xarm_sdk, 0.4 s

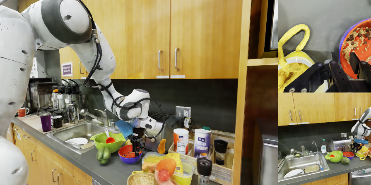R 552 -48 82, 12 17 -98, 59 78 21, 28. Camera -87 -384 482, 90 43 -11, 43 -90 -2
arm.set_servo_cartesian([552.2, -47.9, 82.4, 168.1, -0.6, 143.0])
arm.set_gripper_position(279)

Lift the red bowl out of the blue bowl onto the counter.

arm.set_servo_cartesian([559.0, -46.3, 65.4, 167.9, -0.5, 143.7])
arm.set_gripper_position(272)
